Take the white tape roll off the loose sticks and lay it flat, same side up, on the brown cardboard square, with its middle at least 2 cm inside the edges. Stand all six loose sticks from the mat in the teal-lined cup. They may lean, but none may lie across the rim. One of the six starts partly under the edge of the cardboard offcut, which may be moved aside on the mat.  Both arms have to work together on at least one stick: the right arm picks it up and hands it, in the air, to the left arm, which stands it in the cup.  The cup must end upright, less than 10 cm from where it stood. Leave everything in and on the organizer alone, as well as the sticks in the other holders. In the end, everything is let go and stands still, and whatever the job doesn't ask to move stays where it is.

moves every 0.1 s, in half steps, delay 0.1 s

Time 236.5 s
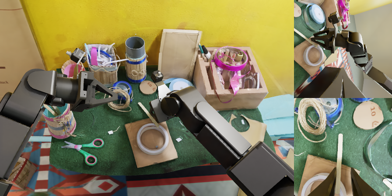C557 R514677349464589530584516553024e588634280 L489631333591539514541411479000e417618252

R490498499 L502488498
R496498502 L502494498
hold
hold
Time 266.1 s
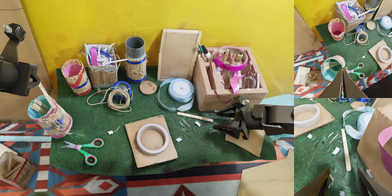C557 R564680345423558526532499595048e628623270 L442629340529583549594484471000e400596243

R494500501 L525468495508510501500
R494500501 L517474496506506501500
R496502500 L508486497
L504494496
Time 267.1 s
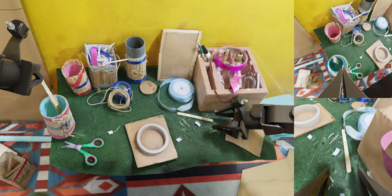C557 R563680345423559526531499595048e627623270 L445624340531580552593486466000e400596242

R497504494500506502500 L496582496
R485512490 L493608491490498503500
R476512498 L488606497492496503500
R471510505 L482598500492494501500
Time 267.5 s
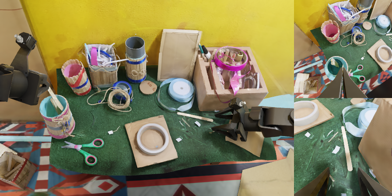C557 R562682345424559527533499594048e627624270 L447634339532579553592488463000e400599242

R474508501 L478582502490492501500
R494508503 L474578501490492501500
R504508504 L476570503492492501500
R506510505 L474574501490490501500
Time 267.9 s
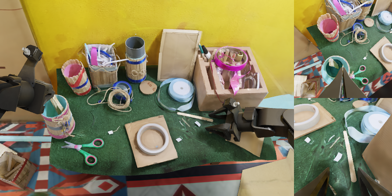C557 R559683345423558527533500594048e625625270 L447642339532579553592487463000e401602241

R500508504 L478572500490492501500e512532499
R498506504 L478564500492492503500e512530499
R496502504 L478558502492492499500
R496504502 L476548503494492499500
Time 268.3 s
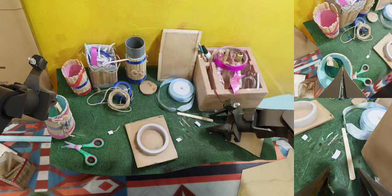C557 R559684345423558527534500594048e624625271 L448648338532580551592487463000e402605241

R496506500 L471548505494490501500
R496508500 L474552501492492501500
R496508500 L478550502492492501500
R496508500 L476546500492492501500
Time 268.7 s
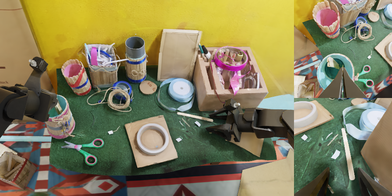C557 R559684345423557528533500594049e624625271 L447650339532579552592487463000e402606241

R496508500 L478542498492492501500
R496508500 L476540500492492501500
R496508498 L476540500492492501500
R496508498 L476538500492492501500
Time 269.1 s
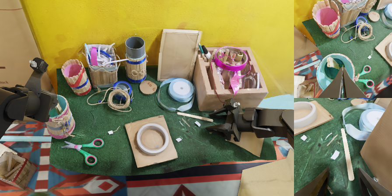C557 R559684346423557528534499594049e624625271 L447651339532579552592487463000e403606241

R496506498 L476538500492492501500
R498506498 L482530498494494501500
R496508496 L490514501
R498508496 L498506502
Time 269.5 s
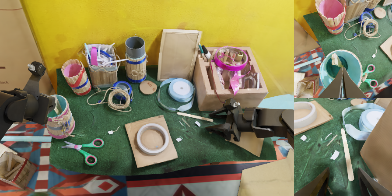C557 R559684346423557528534499594049e624625271 L444655339530581550593487466000e403607241

R496506498
R496506498
R496506498
R496508496
R496508496
R496506498
R496506498498500498495 L500500498500500500522
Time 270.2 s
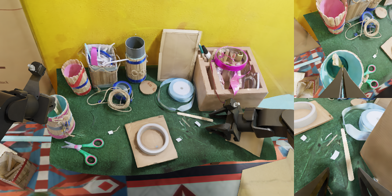C557 R559684346423557528534499594049e624625271 L444656339530581550593487467000e403607242

R496506498498500498495 L500500498500500500522
R496506498500500500490 L500500500500500500517
R498506498500502500490
R501506494498500500490
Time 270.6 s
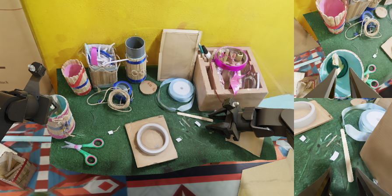C557 R559684346423558528533499594035e624625271 L444656339530581550593486467022e403607242

R503506494498500500490
R502506496498502500490
R504506498498502500490
R504506496500502500490
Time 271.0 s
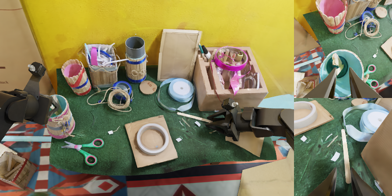C557 R558684346423558528533499594020e624625271 L444656339530581550593487467022e403607242

R504506496500502500490
R504506496498500500492
R504506496498500500494
R506506499498500498495
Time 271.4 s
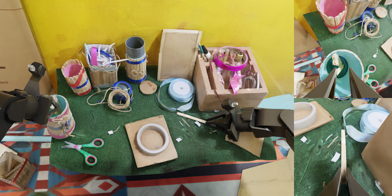C557 R558684346423557528533499594007e624626271 L444656339530581550593487467022e403607242

R506506499498502498495
R506504499500502498495
R506504499500500498495
R506506497498500500505
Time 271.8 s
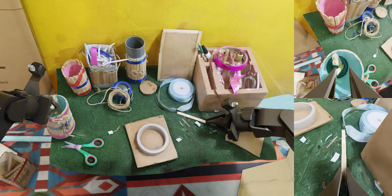C557 R558684346423558528534499594007e623626271 L444656339530581550593487467022e403607242

R506506497
R506506497
R506506497
R506506497
R506504499
R506504499
R506504499
R506486499 L500474500500500500520
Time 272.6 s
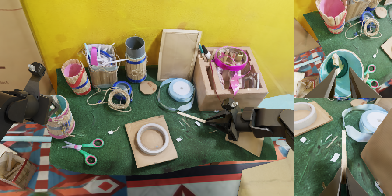C557 R558684346423557528534499594007e624626271 L444656339530581550593487467022e403607242

R508466497 L500450500500500500520
R506452484 L510420501504502498512
R511446475 L522398502506504497500
R502454484508496503500 L528418499508508499500
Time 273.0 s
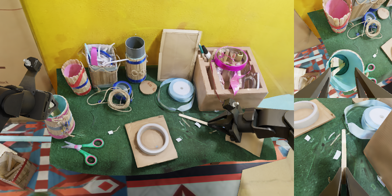C557 R561683342426561526535503594007e627626268 L442649339528583548595485471042e403606242

R496438479510496505500 L545438497505512490500
R495422469508498505500 L558454488496512479500
R499430468508496505500 L549456493500510484500
R487430470509496507500 L561456496500510480500
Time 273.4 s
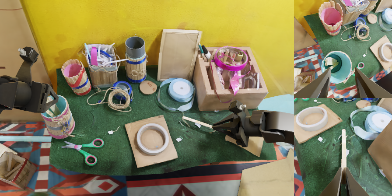C557 R562676337426561526535502594007e632626262 L445643338534582545593478470042e402604243

R467418470509498511500 L585464491493512469500
R467430472509494509500 L571472493498512480500e517522514
R464440480512500515500 L569476491496512477500e519526514
R453438489516506524500 L574478486489510469500
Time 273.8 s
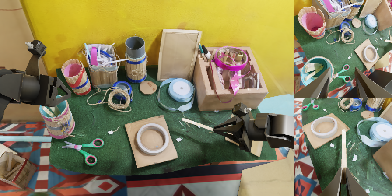C557 R558668333424557530538501593007e636628256 L456637338550577540586460468042e406607246

R432436479517504528500 L584488483485510466500
R420434480517502528500 L586492485487510467500
R431440487514500522500 L558494486492508479500
R431442487514500522500 L550496487490506479500
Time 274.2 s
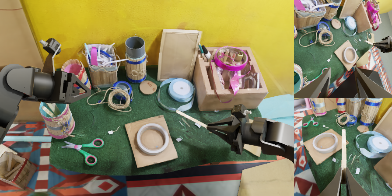C557 R550662330419545538542501591007e635632252 L469635337566568532575443467042e409611248

R433440491516504524500 L558490486487506472500
R439446488514502522500e469536487 L551496489490506477500
R432442481514500522500e461540486 L551502489488506477500
R433436487516506524500 L551498489485506472500
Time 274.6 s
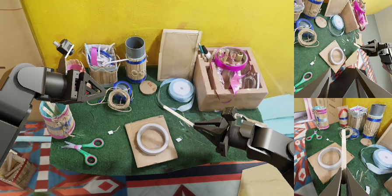C557 R539657328416533544547500589007e629639250 L481632335578557524562428469042e413615251

R443440488514502522500 L541502494488504479500
R439440484512500521500 L547504493487504474500
R445442492514504522500 L547502491481504468500e521522508
R455450489512500517500 L559514498486502478500e531522515
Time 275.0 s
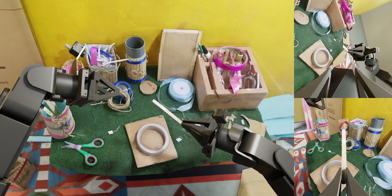C557 R529650328416520550551500586007e623645248 L490629333589542516545415474042e418619253

R473462487507498511500 L562526502493502491500
R496470498508498505500 L565528497494504495500
R500474498506498503500 L545526495494502497500
R502476502506500503500 L530526497
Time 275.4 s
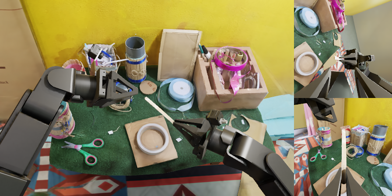C557 R525649326414516549550502587007e620647247 L501631335592537515540412475042e423622257

R502474502506500503500 L526526499
R502478500506500503500 L530528497
R500486500 L531526495
R502492502 L521526496
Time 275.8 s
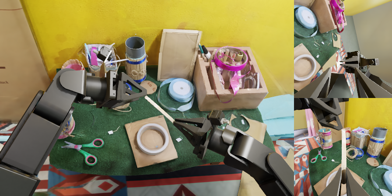C557 R525646325414515549550501587007e620647247 L506633335591538515540412475042e426623258

R500494502 L514524497
R500496502 L514524497
L517522496
L519522496
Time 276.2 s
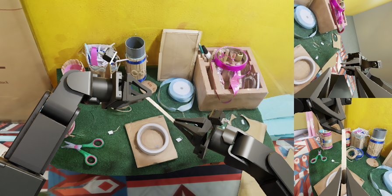C557 R525646325414514549550500587007e620647247 L508634336591538515540412475042e428624259

L513520495
L507520495
L503518494
L501518494
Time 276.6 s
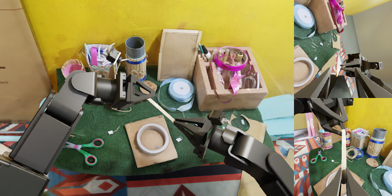C557 R525646325414514549550500587007e620647247 L510635336591538515540412475042e429624260

L503516494
L503516494
L500514496
L500508498
hold
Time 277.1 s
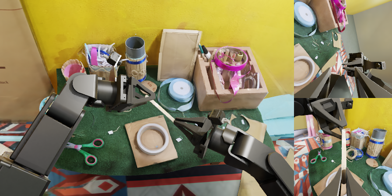C557 R525646326414514549550500587007e620647247 L510637335591538515541412477042e429625259

hold
hold
L500500500500500500460
L500500500500500500460
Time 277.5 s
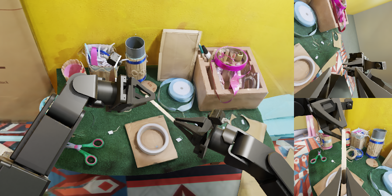C557 R525646326414514549550500587007e620647247 L510637335591538515541412477028e429625259

L500500500500500500473
L500500500500500500493
hold
hold
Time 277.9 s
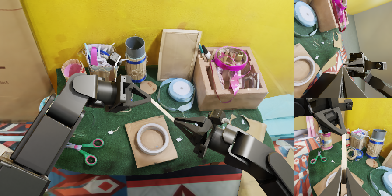C557 R525646326414514549550500587007e620647247 L510637336591538515541412477001e429625259

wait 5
R500500500500500500516
R500500500500500500516
R500500500500500500512
hold
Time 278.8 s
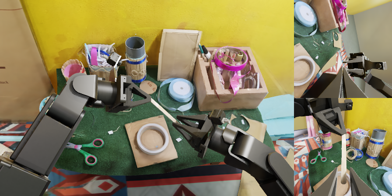C557 R525646326414514549550500587021e620647247 L510637335591538515541412477001e429625259

hold
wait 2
R526498485 L479486510
R551494469 L458476520
R549500473 L457476524
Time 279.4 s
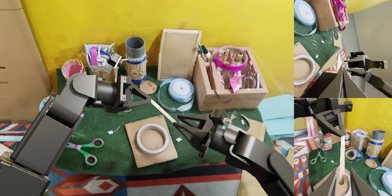C557 R527644325414513550550499587022e621646246 L509637335591539513541412477001e429624259

R524516482485502488500 L445472526507494511500
R497514492476504481500 L431468523512494519500
R485504492478504480500 L416466519519492528500
R478498496478504480500 L414462511521492530500
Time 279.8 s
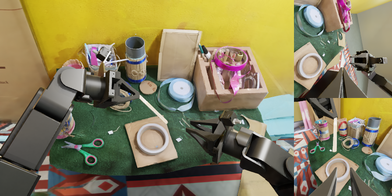C557 R534648323419530551554502584022e626644244 L500636338588545516548416476001e425621259

R477494492487500491500 L452466499516498520500
R475496489487500491500 L467454491518504520500
R481512494478504482500 L461452492521504526500
R476500496485500490500 L473452491518506520500
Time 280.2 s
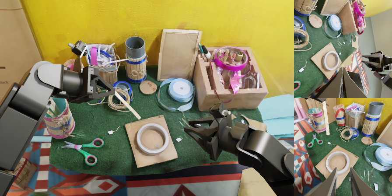C557 R533651324429551549560506580022e623644248 L485636339577560524564428474000e417614256

R472496495487500493500 L452452495518502522500
R483512494478504482500 L450458495521502528500
R479506494485500488500 L471456491518504520500
R474498495485500490500 L461454492518502520500
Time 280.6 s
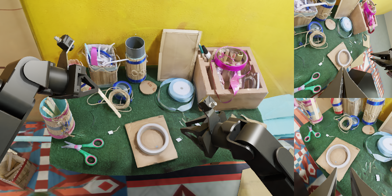C557 R530651324435562545562509578022e619644254 L473633340566569531575440472000e412609253

R483514494476504481500 L454456493521502526500
R476506496485502488500 L471458493518504520500
R474504499487502489500 L460454494518502520500
R486520497476504479500 L456458493519502528500
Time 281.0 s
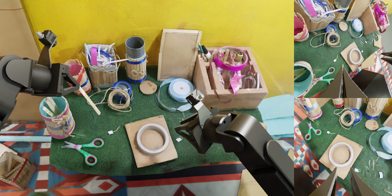C557 R529652323445574538566511574022e614643260 L462632340554575537584454471000e407604249

R482510500483502486500 L475458491516506520500
R479508504485502486500 L464452494518504520500
R488522499476506477500e481466550 L454456495519502528500
R484518502483504486500e493462550 L469460493516504522500
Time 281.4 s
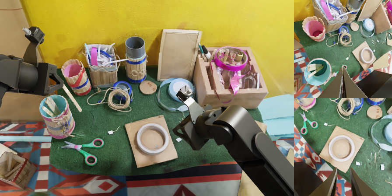C557 R527654323457585529571513569022e609640266 L452630340540581543591471470000e403601247

R484510502486500482500 L468456495516504520500
R492524497474506475500 L466460496518504522500
R486528503471508473500e469446563 L484462494514504516500
R474518503474506475500e473410584 L497466492509504507500
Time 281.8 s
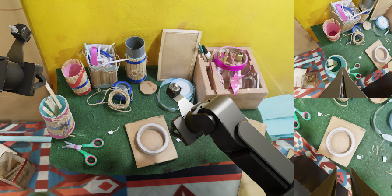C557 R524656323469594516575514564022e605631277 L442628339530582548594484470000e401597244

R487518507475504469500 L521468496508508503500
R497522508475506469500 L523468496508508503500
R499530508473508469500 L524468499508508503500
R492526503473506469500e440400558 L522468498508508503500
